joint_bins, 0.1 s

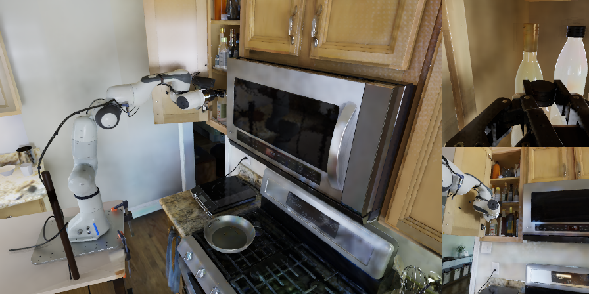R joints -6 11 20 -85 100 158 76, 790 190 700, 82 57 -1, 57 -82 -1, 29. Camera 237 -1375 1078, 30 86 -41, 94 -33 0

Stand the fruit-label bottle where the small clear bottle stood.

128 129 128 129 130 130 126 0
